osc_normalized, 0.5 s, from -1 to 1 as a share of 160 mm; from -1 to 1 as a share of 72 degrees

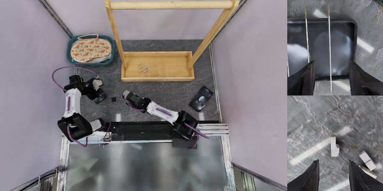R 185 82 44, 19 44 -88, 91 -42 -1, 31. L 231 367 78, 27 -40 -88, -73 -67 8, 36. Camera 47 10 1004, 21 2 -98, 9 -100 0

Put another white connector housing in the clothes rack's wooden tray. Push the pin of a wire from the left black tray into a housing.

[0.000, 0.000, 0.000, 0.000, 0.000, 0.000, 0.27, -0.014, -0.026, -0.113, -0.001, -0.002, -0.005, 0.32]
